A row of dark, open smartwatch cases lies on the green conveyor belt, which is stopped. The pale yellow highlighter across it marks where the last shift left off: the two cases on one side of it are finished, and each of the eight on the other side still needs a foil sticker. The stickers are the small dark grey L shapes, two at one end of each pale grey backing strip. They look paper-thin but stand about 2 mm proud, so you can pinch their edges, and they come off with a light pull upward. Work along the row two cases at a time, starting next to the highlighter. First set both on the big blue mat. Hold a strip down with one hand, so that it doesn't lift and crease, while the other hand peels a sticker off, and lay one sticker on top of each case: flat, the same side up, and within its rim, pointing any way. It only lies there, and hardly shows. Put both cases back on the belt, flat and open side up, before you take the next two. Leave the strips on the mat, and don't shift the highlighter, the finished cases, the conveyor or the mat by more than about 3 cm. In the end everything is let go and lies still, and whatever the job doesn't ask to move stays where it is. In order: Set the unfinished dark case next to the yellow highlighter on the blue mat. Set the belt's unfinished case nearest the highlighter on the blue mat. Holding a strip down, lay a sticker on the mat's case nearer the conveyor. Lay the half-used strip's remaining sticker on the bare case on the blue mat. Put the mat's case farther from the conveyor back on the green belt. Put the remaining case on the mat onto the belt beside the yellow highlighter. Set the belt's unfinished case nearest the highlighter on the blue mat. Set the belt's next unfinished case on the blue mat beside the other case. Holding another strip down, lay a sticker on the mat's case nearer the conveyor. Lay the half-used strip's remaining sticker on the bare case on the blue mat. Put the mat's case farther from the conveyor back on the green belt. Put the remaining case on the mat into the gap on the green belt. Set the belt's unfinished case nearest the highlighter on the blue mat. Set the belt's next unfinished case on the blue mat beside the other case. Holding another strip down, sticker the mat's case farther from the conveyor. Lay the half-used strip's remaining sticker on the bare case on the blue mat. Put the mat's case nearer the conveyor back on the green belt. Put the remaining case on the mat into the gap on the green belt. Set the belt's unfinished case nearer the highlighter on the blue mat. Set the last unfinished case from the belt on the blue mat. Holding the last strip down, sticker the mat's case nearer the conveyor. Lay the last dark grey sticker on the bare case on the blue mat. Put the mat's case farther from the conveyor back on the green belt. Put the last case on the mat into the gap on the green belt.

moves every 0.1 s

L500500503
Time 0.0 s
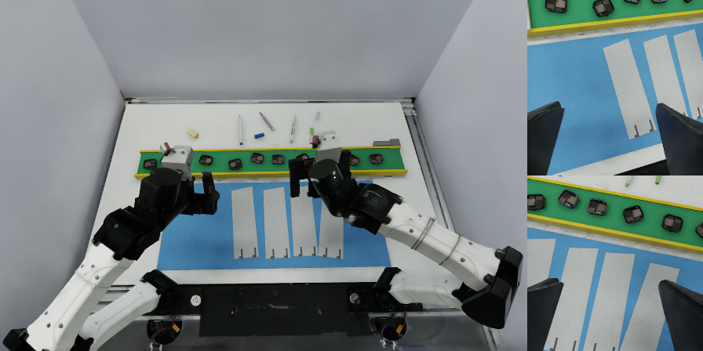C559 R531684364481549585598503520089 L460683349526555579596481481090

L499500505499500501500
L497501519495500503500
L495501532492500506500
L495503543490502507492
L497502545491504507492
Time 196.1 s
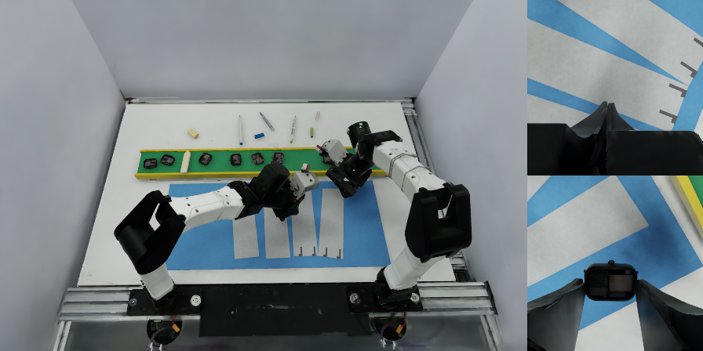C559 R566724372478596514563503578044 L526724355572566520538486409000

R515500481505487504500
R513507483506487505500
R515516479505486505500
R511510485504489504500
R505510495506491504500
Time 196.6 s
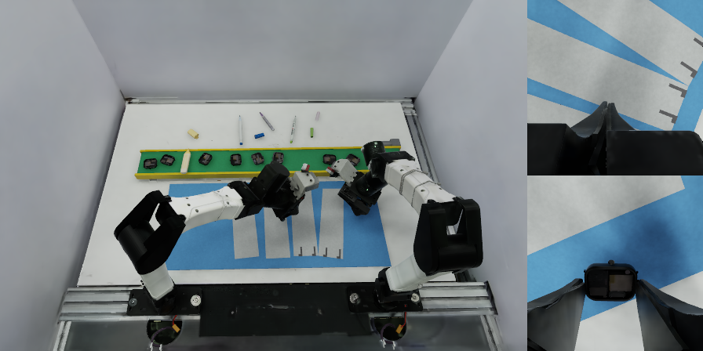C559 R573732362476596511555504584044 L526724355572566520538486409000

R499510504507492505500
R498515502506494505500
R499511503505495504500
R497508506505496504500
R496506507504496504500
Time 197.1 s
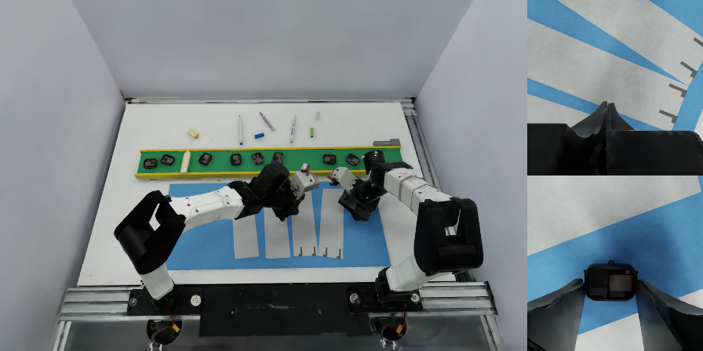C559 R574739361475596514551501586044 L526724355572566520538486409000

R496507506503497504500
R496507504502497504500
R497506503501498504500
R497505503501498504500
R496502503501498504500
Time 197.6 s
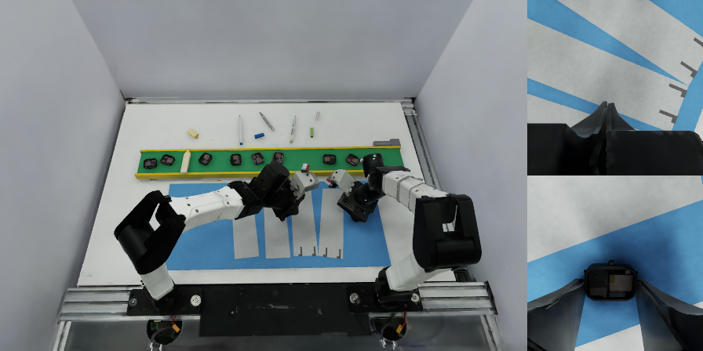C559 R574743362475596515551500586044 L526724355572566520538486409000

R496502501501498504500
R496502501501498504500
R496502501501498504500
R496501501501498504500
R496501501501497504500
R496501501501497504500
R496501501501497504500
R496501501501497504500
R496501501501497503500
R496501501501497503500
R496501501501498503500
R496501501501497503500
R496501501501497503500
R496501501501497503500
R496501501500498503500
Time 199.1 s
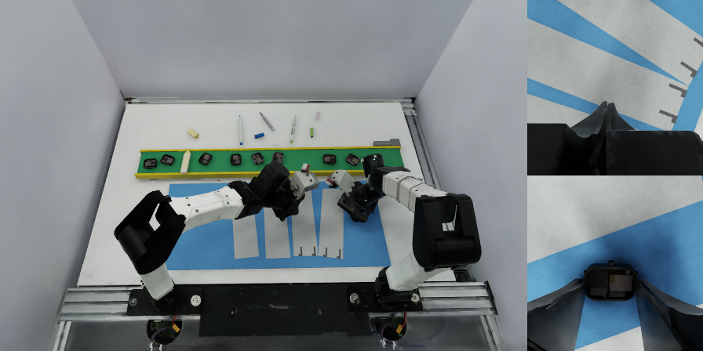C559 R574743362474595515551500586044 L526724355572566520538486409000

R496501501501498503519
R496501501501497503519
R496501500500497504515
R493502495498497504500
R493502494497497504500
R493502494497497504500
R493502494497497504500
R493499494497497504500 L497500500498501499500
R493495494497497504500 L493500500497503499500
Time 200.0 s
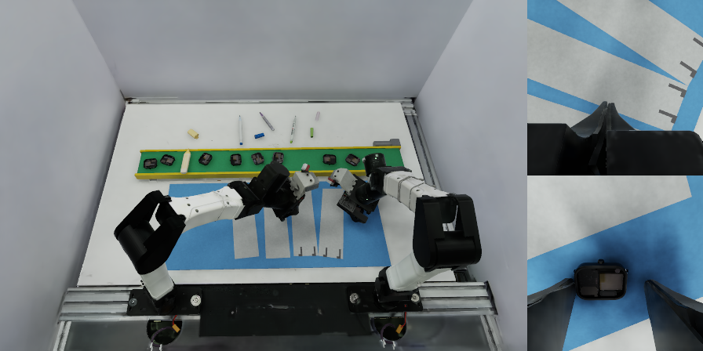C559 R575743364475595518551497586062 L526724354573566519538485409000

R493481494497497504500 L481500499492508498500
R493466495497497504500 L470500500489512498500
R491452501498496505500 L469500500489512499500
R488441510501495505500 L477499495492512499500
R488447510501494505500 L489497489495511499500
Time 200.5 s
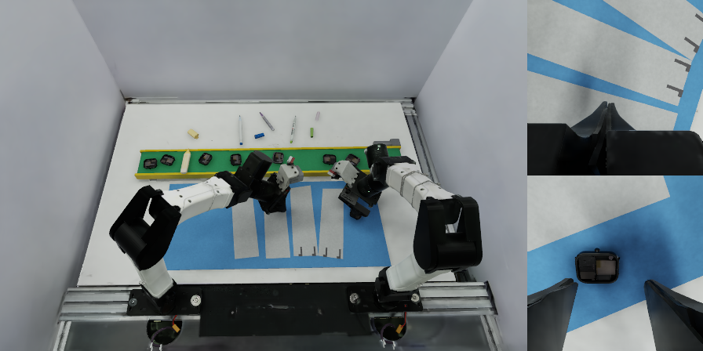C559 R575734367475595517551498586062 L517725357575566507532474409000

R484458514500491505500 L497495489497509499500
R481467518498489505500 L499494493499506499500
R478471525498487505500 L500493496500505499500
R477480530498486506500 L501493499500504499500
R476485532498485506500 L501493499501503499500
